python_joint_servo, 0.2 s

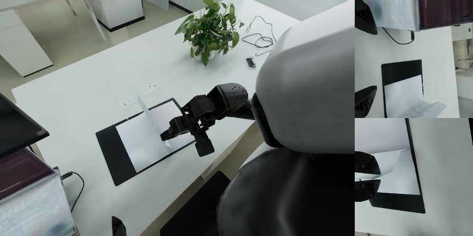R joints -21 -28 43 -123 65 -21 81, 379 14 178, 37 36 -85, 17 88 45, 9. L joints 56 7 50 -160 27 48 -34, 270 345 254, 79 -20 -57, -26 -97 -2, 92. Camera 115 178 798, 41 -37 -83, -67 -75 0
right.servo_j([-0.362, -0.491, 0.743, -2.146, 1.127, -0.362, 1.409])
right.gripper.move(0.009)
left.servo_j([0.977, 0.116, 0.871, -2.798, 0.469, 0.835, -0.585])
left.gripper.move(0.092)

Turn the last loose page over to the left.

right.servo_j([-0.383, -0.449, 0.765, -2.119, 1.144, -0.354, 1.423])
right.gripper.move(0.021)
